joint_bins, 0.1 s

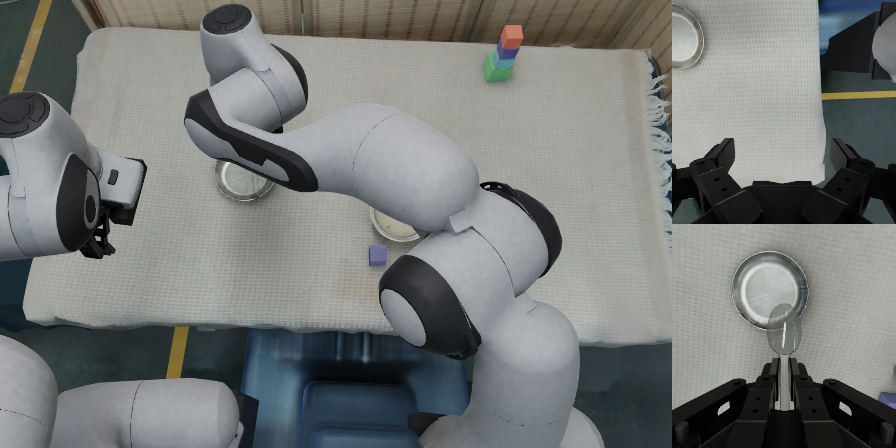R joints 22 30 23 -91 -8 114 -13, 492 196 197, -11 0 -99, 25 -97 -3, 9. L joints 9 -43 12 -155 10 112 60, 292 374 292, -2 2 -100, -100 1 2, 85. Camera 14 2 1152, 35 2 -94, 11 -99 2

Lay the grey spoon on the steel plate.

130 137 126 132 126 132 128 0 128 128 128 128 128 128 128 255
